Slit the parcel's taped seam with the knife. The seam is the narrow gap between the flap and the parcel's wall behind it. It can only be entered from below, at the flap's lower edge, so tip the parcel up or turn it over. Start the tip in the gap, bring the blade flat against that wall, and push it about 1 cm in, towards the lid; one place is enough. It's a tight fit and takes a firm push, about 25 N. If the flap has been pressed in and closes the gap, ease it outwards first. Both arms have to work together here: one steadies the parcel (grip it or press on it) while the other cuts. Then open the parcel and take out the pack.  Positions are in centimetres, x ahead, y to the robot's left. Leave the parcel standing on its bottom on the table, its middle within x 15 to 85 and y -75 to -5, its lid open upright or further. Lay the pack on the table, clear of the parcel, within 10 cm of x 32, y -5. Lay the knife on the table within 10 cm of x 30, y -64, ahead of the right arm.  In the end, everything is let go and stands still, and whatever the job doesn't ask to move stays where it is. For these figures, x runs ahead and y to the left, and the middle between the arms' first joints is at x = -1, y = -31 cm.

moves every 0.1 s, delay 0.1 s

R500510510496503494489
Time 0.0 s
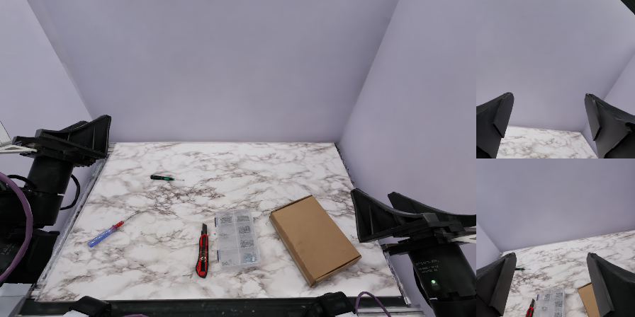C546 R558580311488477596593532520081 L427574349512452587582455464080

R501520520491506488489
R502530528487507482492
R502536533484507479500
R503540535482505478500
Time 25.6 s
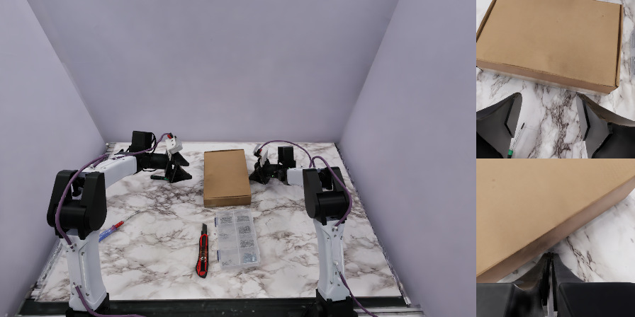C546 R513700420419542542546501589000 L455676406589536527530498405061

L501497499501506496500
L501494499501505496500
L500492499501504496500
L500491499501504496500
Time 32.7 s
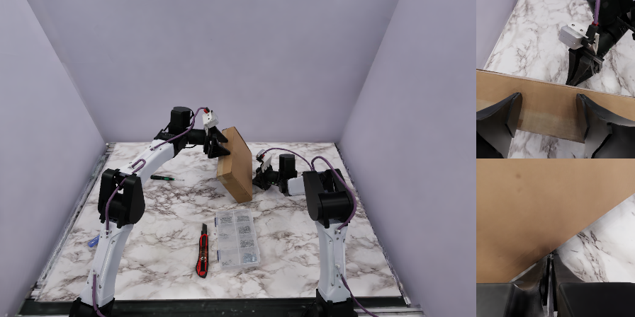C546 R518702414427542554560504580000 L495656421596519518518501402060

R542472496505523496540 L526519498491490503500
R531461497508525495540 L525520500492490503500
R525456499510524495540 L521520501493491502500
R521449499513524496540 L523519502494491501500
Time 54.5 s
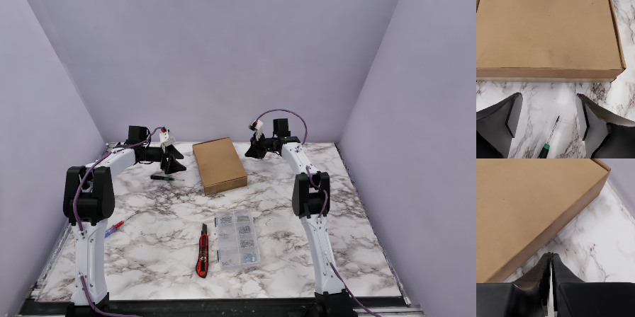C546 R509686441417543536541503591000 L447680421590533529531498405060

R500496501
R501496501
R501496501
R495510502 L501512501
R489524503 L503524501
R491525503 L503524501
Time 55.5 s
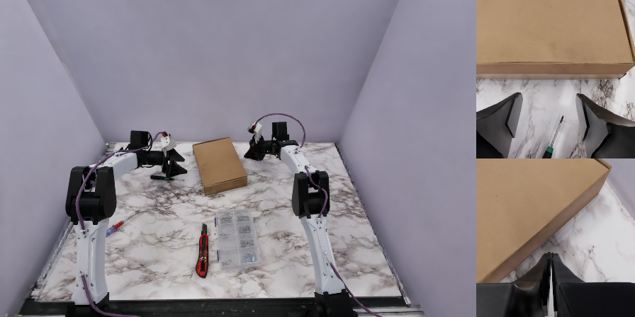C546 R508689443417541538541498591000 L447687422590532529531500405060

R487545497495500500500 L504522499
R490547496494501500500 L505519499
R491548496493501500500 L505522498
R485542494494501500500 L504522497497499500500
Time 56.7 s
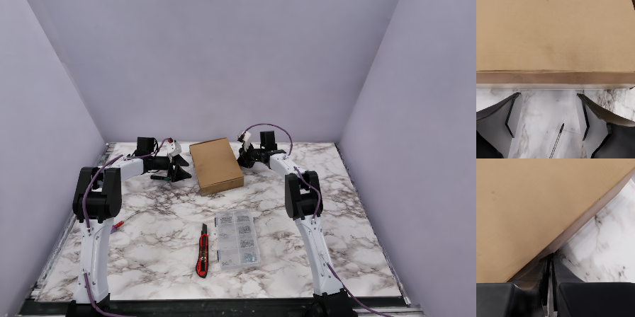C546 R498699440417542538541499591000 L451694422590532529531499405060

R489511496 L522500502501502499500
R490510496 L516492503502502499500
R490510496 L511486505503501499500
R489509496 L510480505503501499500
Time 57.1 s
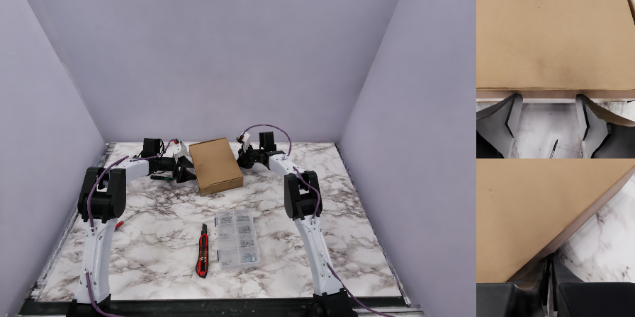C546 R497700440418543538542499591000 L455695422591532528530498405060

R489509495497499501500 L512475503
R490509495497498501500 L514469503502501499500
R490509494498497501500 L516464503501501500500
R491508494498497501500 L520457503
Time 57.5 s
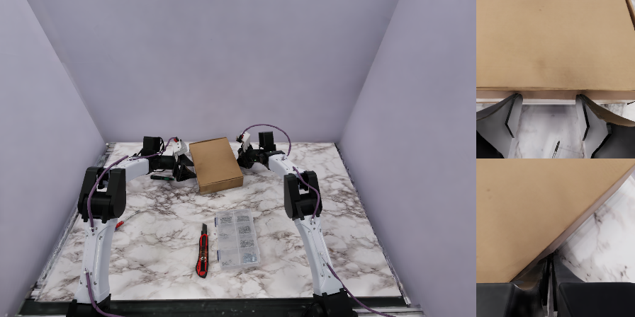C546 R497700441419543540544499590000 L456693423591532527530496405060

R491508494498497501500 L523452504502501500500
R491508493497497501500 L524451503502501500500
R491507492497496502500 L524450502502500501500
R491505492497496502500 L522456501504501501500
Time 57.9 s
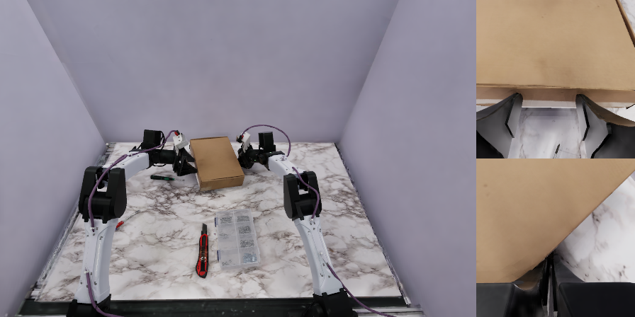C546 R497701442419543541544498590000 L457687425590534527531493405060

R491504491498496501500 L525456500504502500500
R492503492498496501500 L528456499505503499500
R492502491498496501500 L530454499505503499500
R491502491498496501500 L529460498505503499500
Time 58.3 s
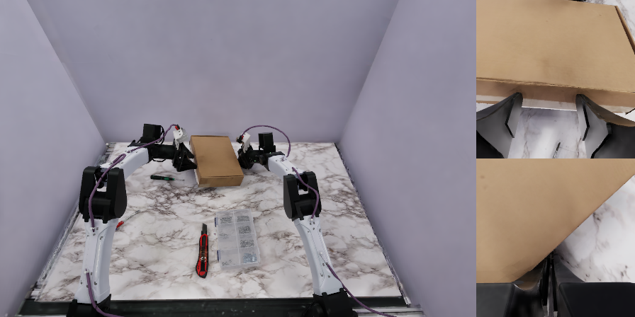C546 R497702442419543541545499590000 L457681426589536529534492406060

R491501492498496501500 L530464496505504499500
R491500492499496501500 L531468495505504499500
R491499492499496501500 L532468496505504499500
R492499492499496501500 L533468497505504499500
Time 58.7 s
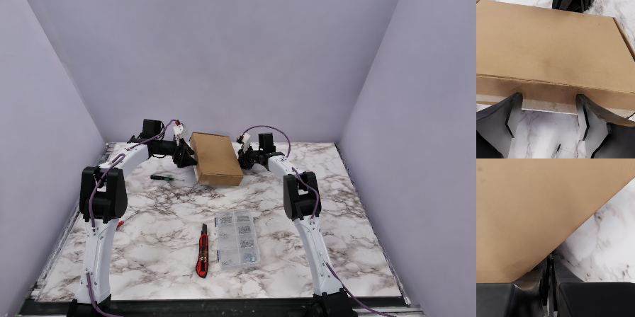C546 R498702441419543540545499590000 L457678427588536530535492407060

R491499492499496501500 L533468497505504499500
R491499492499496501500 L533473496504504499500
R492500492499496501500 L531481494503504499500
R492500492499496501500 L530487493503504500500
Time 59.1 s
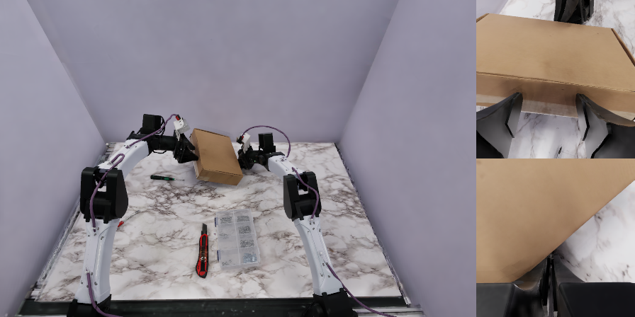C546 R498702441419543540545499590000 L459672428588535531535493407060

R491499492499496501500 L529489493503504500500
R492499492499496501500 L528490493503504500500
R492499492499496501500 L528490493503504500500
R491499492499496501500 L528490493503504500500
R491499492499496501500 L528489493503504500500
R492499492499496501500 L528489493503504500500
R492499492499496501500 L528490493503504500500
R491499492499496501500 L528489493503505500500
R491499492499496501500 L528489493503505500500
R491499492499496501500 L528489493503505500500
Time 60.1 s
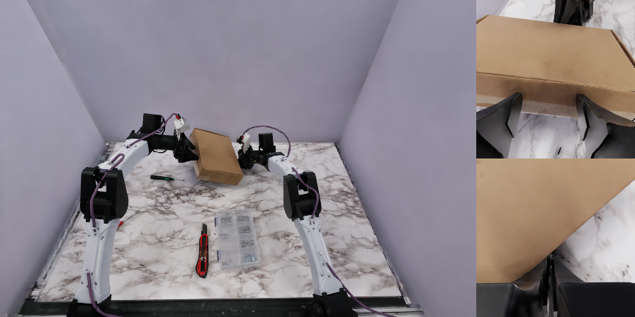C546 R498702441419543540545499590000 L459672428588535531535493407060

R491499492499496501500 L527491493503504500500
R492499492499496501500 L526493494503504500500
R491499492499496501500 L526493494503504500500
R492499492499496501500 L526493494503504500500
R491500492499496501500 L526493494503504500500
R491500492499496501500 L526494494503504500500
R491499492499496501500 L526493494503504500500
R492499492499496501500 L526493494503504500500
R492499492499496501500 L526493494503504500500
R492499492499496501500 L526493494503504500500
R492500492499496501500 L526494494503504500500
R500500500500500500500 L500500500500500500500
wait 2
L503500499
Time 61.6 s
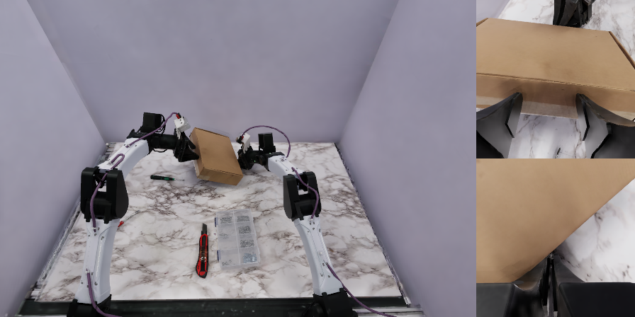C546 R497702441419543540544499590000 L459671428588536531535493407060

L505499499
L505499499
L505499499
L509500498503503501500
L513500496506505501500
R503500501 L518496498505504500500
R504500501 L524491499504504499500
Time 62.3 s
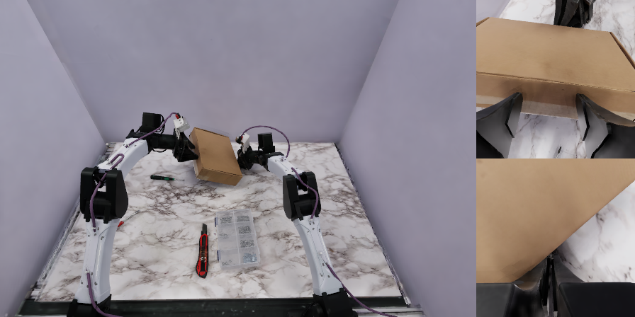C546 R497702441419543540544499590000 L459671428588536531535493407060

R508500502 L532485501504503498500
R511500503 L540480503504503497500
R515500504 L546481504503501496500
R519500505 L545487506501499496500
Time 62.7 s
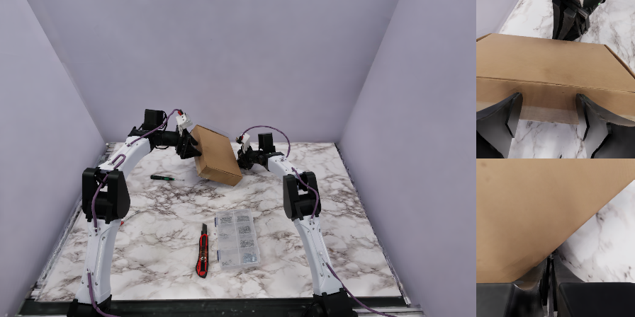C546 R497702441419543539544500590000 L466664429590532530533497406060

R522500506 L540497509499495497500
R525500507 L537504510497493497500
R530498509 L535509512496491498500
R535496511501502498500 L532512513495490498500
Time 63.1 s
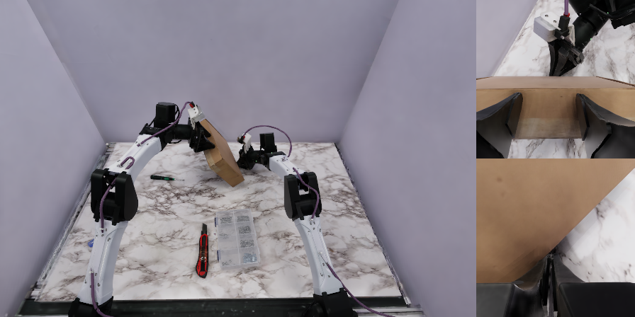C546 R498702440417542537542502591000 L479656431591526533534501406060

R543494512502507498500 L530515515494489498500
R551491512503513498500 L527516515494488498500
R558489512503518497500 L524516516495488498500
R563486512502522496500 L521515517496488497500
